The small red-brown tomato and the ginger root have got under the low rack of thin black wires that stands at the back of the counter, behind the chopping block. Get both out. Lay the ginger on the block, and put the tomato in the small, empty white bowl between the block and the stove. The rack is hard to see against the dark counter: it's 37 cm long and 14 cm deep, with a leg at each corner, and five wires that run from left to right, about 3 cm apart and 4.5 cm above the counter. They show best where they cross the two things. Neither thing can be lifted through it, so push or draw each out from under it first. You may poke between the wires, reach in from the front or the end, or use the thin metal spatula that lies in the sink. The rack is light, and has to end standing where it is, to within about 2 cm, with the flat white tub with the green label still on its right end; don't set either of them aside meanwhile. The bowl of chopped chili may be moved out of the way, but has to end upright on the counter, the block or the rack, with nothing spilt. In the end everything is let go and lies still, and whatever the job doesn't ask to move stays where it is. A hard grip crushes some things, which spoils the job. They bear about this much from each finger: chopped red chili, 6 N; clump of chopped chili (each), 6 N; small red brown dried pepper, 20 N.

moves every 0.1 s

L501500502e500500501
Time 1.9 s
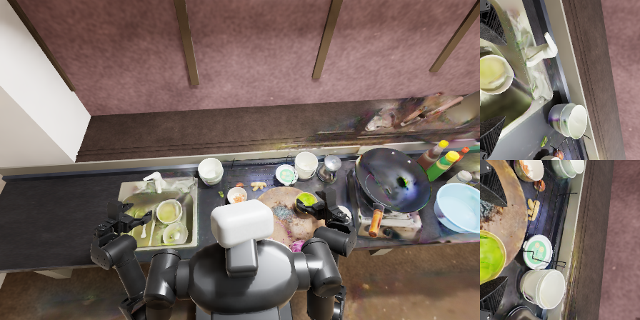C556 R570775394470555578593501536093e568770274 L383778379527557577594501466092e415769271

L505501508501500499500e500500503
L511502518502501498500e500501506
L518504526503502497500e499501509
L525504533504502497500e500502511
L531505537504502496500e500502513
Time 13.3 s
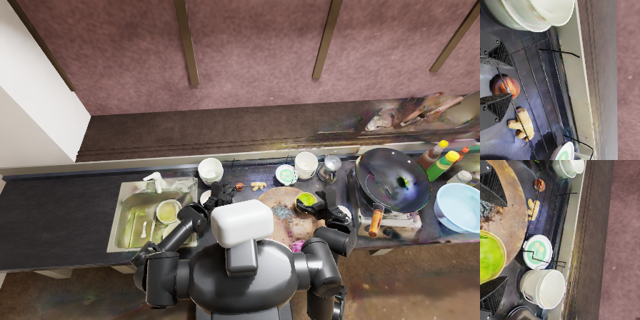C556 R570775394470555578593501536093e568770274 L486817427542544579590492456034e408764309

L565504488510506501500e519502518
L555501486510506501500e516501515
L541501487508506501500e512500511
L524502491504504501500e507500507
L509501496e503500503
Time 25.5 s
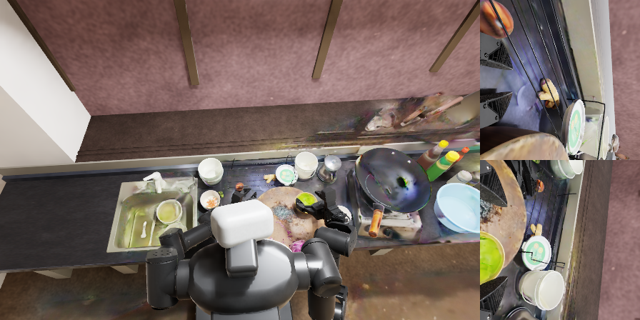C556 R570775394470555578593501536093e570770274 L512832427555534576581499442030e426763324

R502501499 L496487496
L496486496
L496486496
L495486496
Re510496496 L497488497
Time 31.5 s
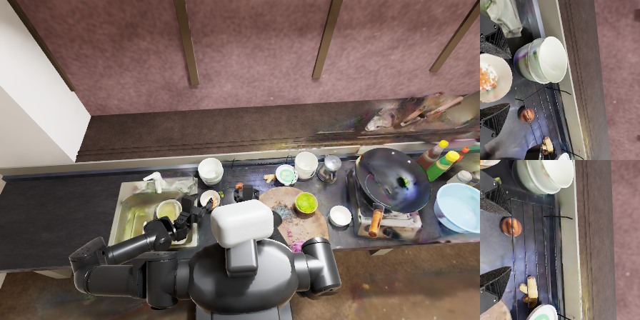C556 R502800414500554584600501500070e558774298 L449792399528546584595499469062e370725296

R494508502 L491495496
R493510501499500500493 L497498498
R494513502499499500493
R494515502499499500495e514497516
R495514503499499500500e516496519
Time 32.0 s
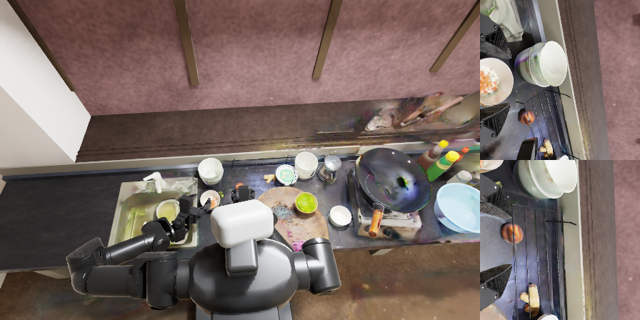C556 R498804416498553585600501501064e560774303 L448791398527546584595499469062e369723295

R496515503
R495515502499499500500
R497511501e508497510
R499511501499499500500e510497512
R499513503
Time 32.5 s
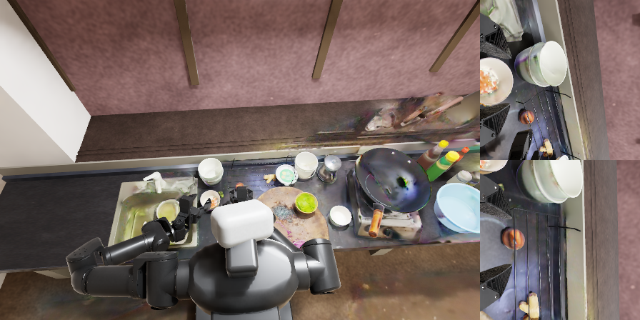C556 R495810418495553585600501505064e563772308 L448791398527546584595499469062e369723295

R500516501
R500514501499500499500
R500512502e507497511
R500511502499500500500e508496512
R502510502
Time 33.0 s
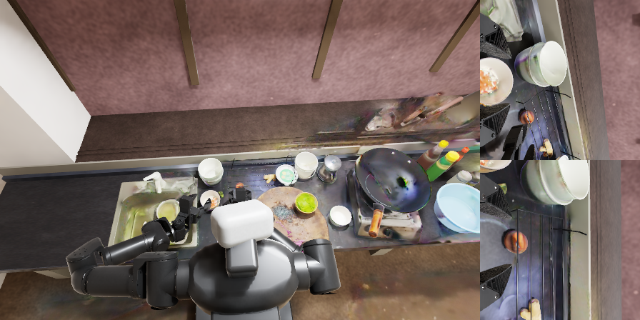C556 R493815420494552585600500507064e564772312 L448791398527546584595499469062e369723295

R501511500498500500500
R502510500
R503506500
R503506500e507497508
R503507500e507496510
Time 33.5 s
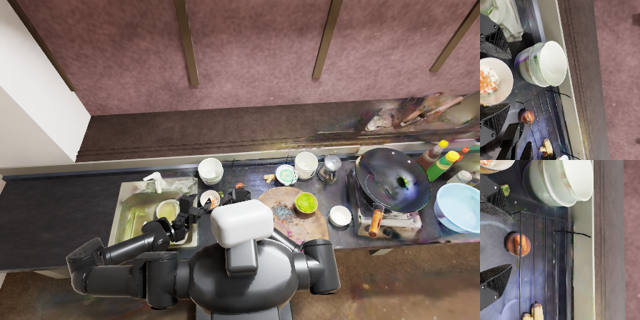C556 R492817420493552585600501508064e564771313 L448791398527546584595499469062e369723295

R505508501
R504508500
R504508500
R504508500
R504508500
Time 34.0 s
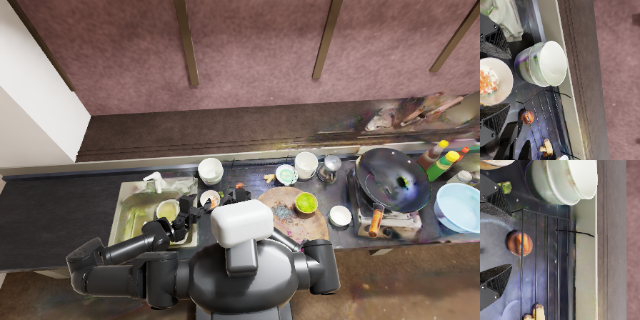C556 R492820421493552585600500508064e565771315 L448791398527546584595499469062e369723295

R504508500e505497507
R503507500e506497508
R505508501
R505508500
R505508499
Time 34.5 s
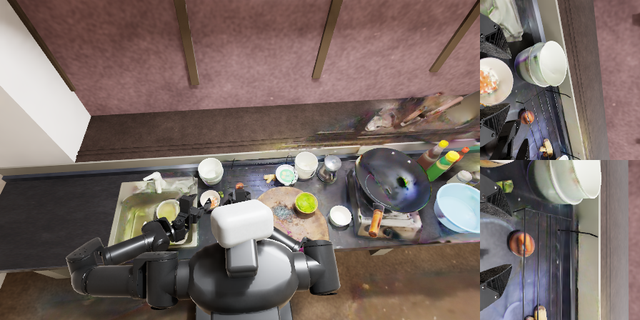C556 R492822421493552585600500508064e565770317 L448791398527546584595499469062e369723295

R504505499
R504504499
R504503499
R504503499
R504503499
R504503499
R504502499
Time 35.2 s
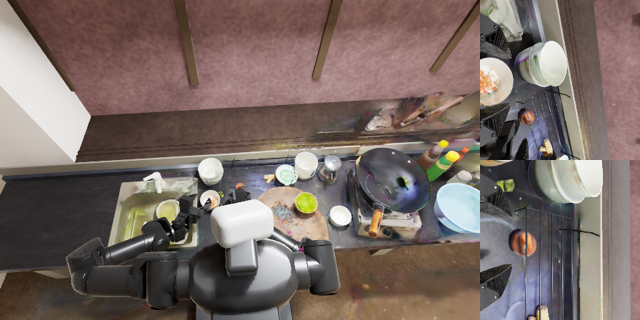C556 R492823421494553585600500507064e565770317 L448791398527546584595499469062e369723295

R503501500
hold
hold
hold
R500507508
R499514517
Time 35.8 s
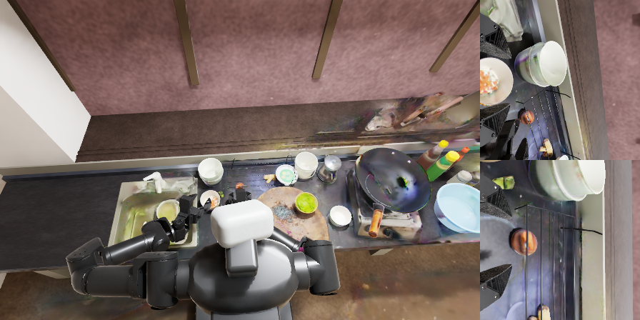C556 R493825423494554584600501507064e564770318 L448791398527546584595499469062e369723295

R499516520501500500495
R500514518502500500495
R500511512
R499508510
R498506510e495495513
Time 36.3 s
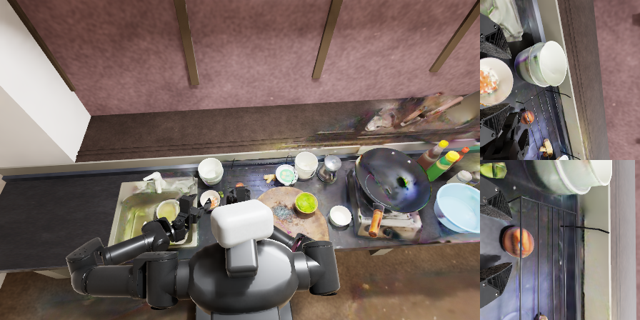C556 R492831430494552585600501507060e559769321 L448791398527546584595499469062e369723295

R499504510e497494514
R500503506
R500503504
R498504504
R498502505
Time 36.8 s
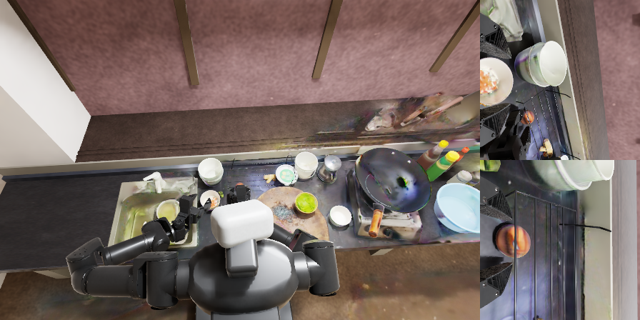C556 R493833434494552585600500507060e558767325 L448791398527546584595499469062e369723295

R498502505
R499502505e498495510
R499502505e499495511
R500501503
hold
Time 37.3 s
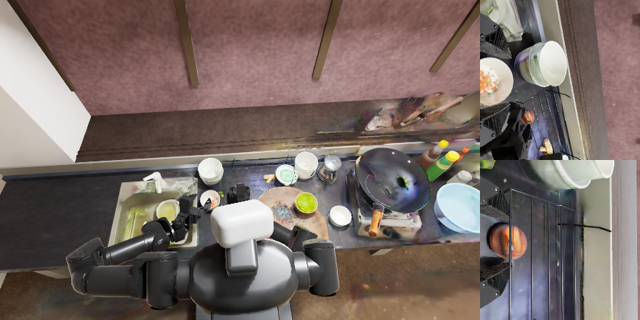C556 R492834436494552585600501507060e557766328 L448791398527546584595499469062e369723295

hold
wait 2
R501500500
R502500501
R501500501500500500495
R500500501500500500495
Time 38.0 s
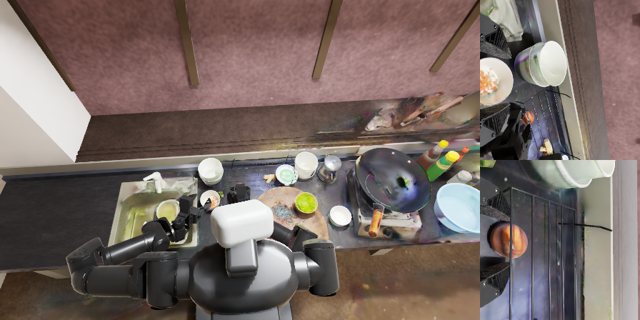C556 R493834436494552585600500507058e557766328 L448791398527546584595499469062e369723295

R500500501500500500490
R500499500500500500490
R500499500500500500490
R500499500500501500490
R500500500500501500490
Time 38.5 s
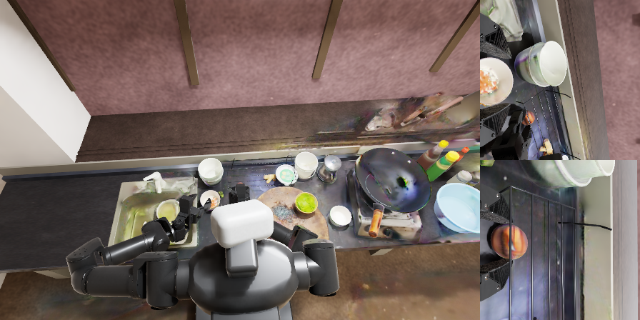C556 R493834436494552585600500506048e557766328 L448791398527546584595499469062e369723295

R499500500500500500490
R500500500500500500495
R500500500500500500495
R501499491500500500495
R501499481500500500505
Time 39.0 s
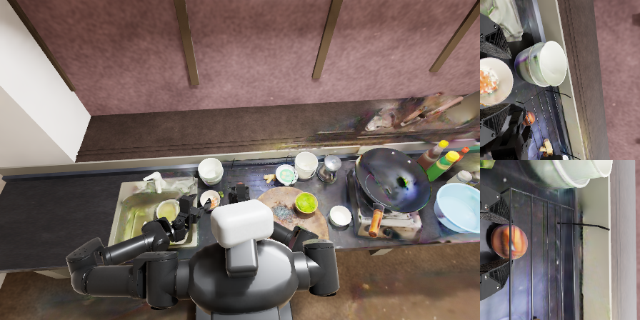C556 R493833435494552585600501506048e558766328 L448791398527546584595499469062e369723295

R502502474
R501503473
R501501475
R501500475e514502492
R501486480e517499496
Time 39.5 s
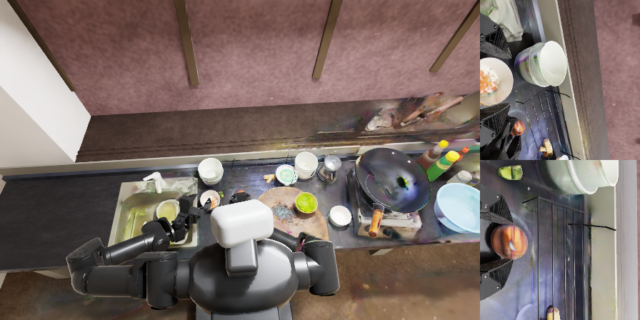C556 R494832422495552585600500506048e565768322 L448791398527546584595499469062e369723295

R500472486
R498462492
R499461493
R500476497
R499491501
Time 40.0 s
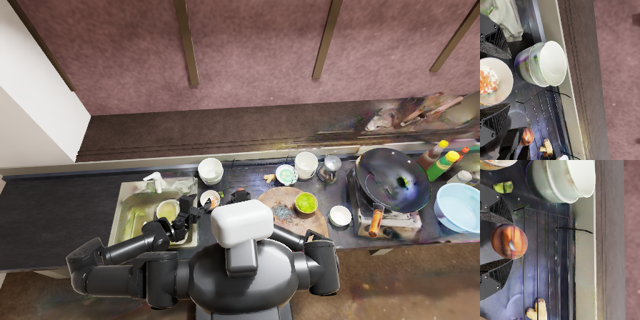C556 R494818418494552585600501506048e573766322 L448791398527546584595499469062e369723295

hold
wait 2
R518485495497502500500
R536470491495503501500
R544459494496504502500
R543461491495504501500
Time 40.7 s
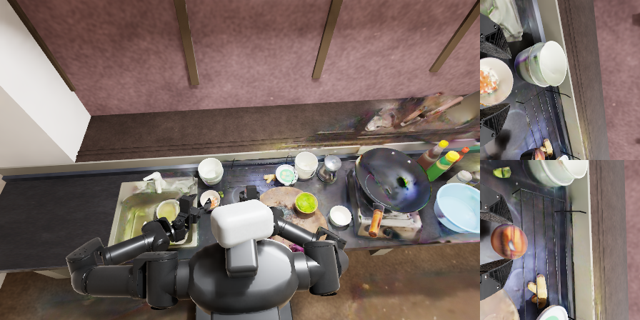C556 R508807415498559581600501502048e585762321 L448791398527546584595499469062e369723295

R543464490495504501500e533488488
R546466490495504501500e532487485
R542477490495504502500
R537484493497503501500
R535490491496503501500
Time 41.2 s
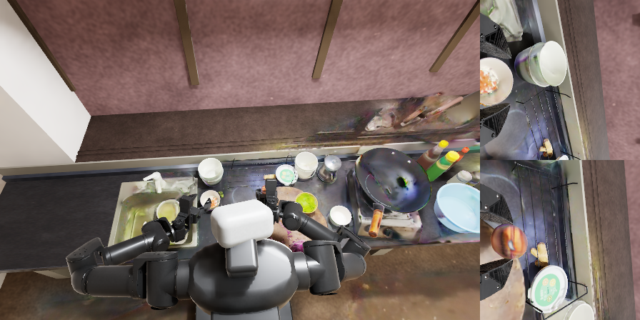C556 R528795409501566575600503496048e600754316 L448791398527546584595499469062e369723295

R523493495497503500500
R524495496497503500500e512492490
R529498492496502501500e518488486
R538497492496504501500
R524499494497503500500
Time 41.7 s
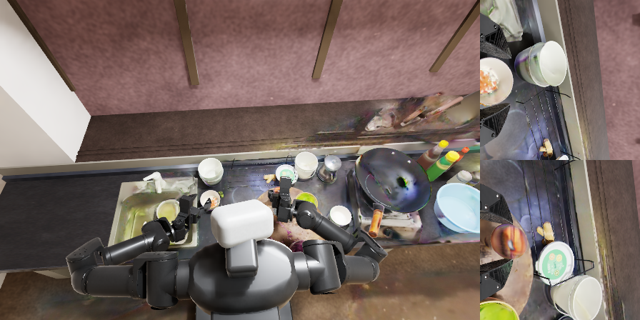C556 R543793406504571571599504490048e610747311 L448791398527546584595499469062e369723295

R524499494497502500500
R530500491496502501500
R538499492496504500500
R524500494497502500500
R524500494497502500500
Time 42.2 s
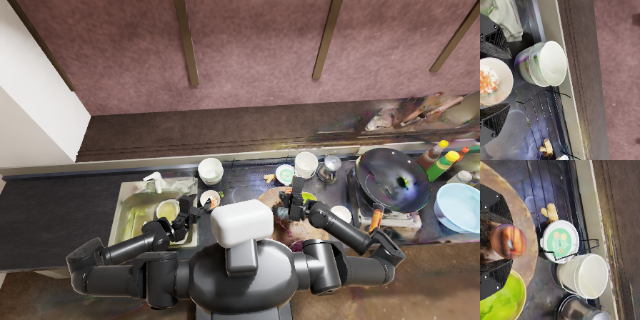C556 R556792403506575566599505486048e619736307 L448791398527546584595499469062e369723295

R530500491496503501500
R537500491496503500500
R525501493497502500500e511477492
R525501493496502499500e510474494
R530501491495503501500
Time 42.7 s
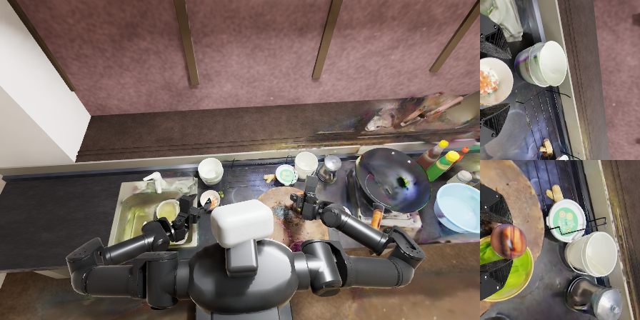C556 R571792399507580560598506481048e626721302 L448791398527546584595499469062e369723295

R536500493496503500500
R522503492496501499500
R513504494497502499500
R520501495498503500500
R531500492496503501500e496524470
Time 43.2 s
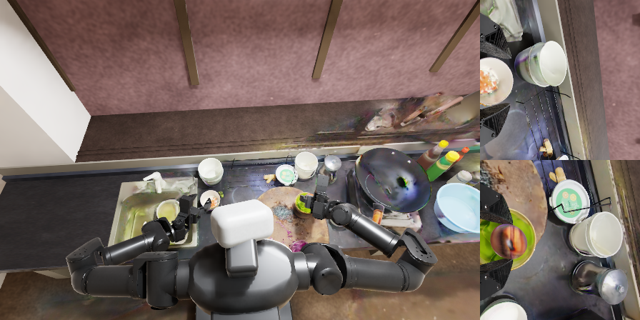C556 R582793395509583554598504479048e628714297 L448791398527546584595499469062e369723295

R538499492496505501500
R526497497498503501500
R525499496497503501500
R531500493496503501500
R537499492496504501500
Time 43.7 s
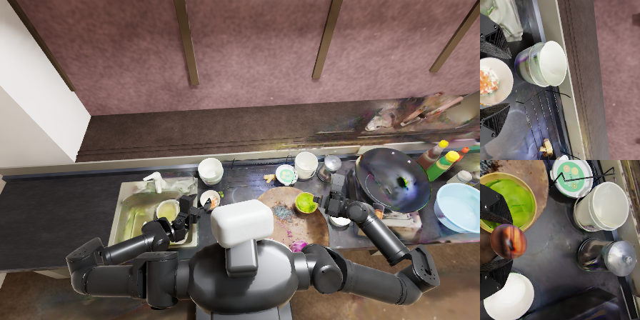C556 R597792392510587548596504474048e627719288 L448791398527546584595499469062e369723295

R525499495497503500500
R525500496497503500500
R531503492496503501500
R538503492496505501500
R524502494497503500500
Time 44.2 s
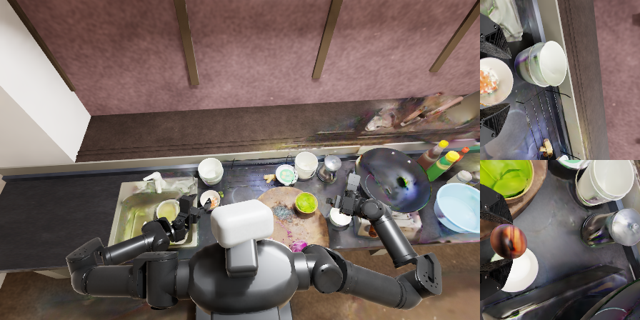C556 R612793389511590542595503468048e627719286 L448791398527546584595499469062e369723295

R521510495496503500500
R524520493494504501500
R527523492494504501500
R518516493496502500500
R512516495497502500500
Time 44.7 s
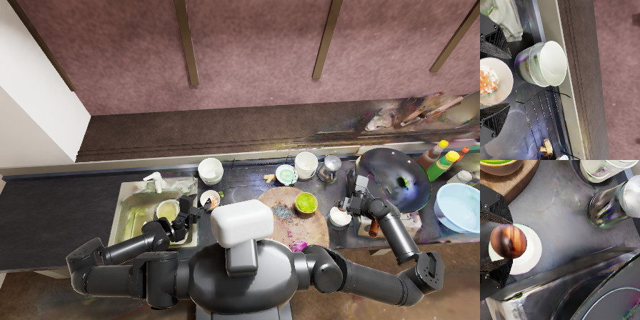C556 R622801386512593535593502463048e627717288 L448791398527546584595499469062e369723295

R508518497497502501500
R508518497496502500500
R507514498497501500500
R505510499
R505508499499501499500
